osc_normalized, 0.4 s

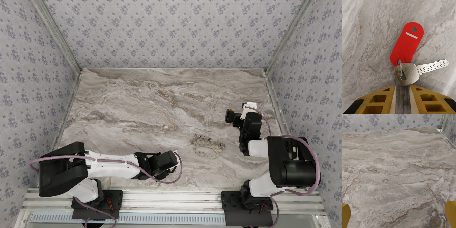R 382 -330 89, 92 -13 -38, -13 -99 1, 93. L 144 31 15, 36 -27 -89, -87 -43 -23, 12. Camera -118 -2 871, 53 1 -85, 1 -100 0

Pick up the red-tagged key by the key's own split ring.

[0.000, 0.000, 0.000, 0.000, 0.000, 0.000, -1.00, -0.002, 0.046, -0.036, -0.368, -0.046, -0.041, 0.77]
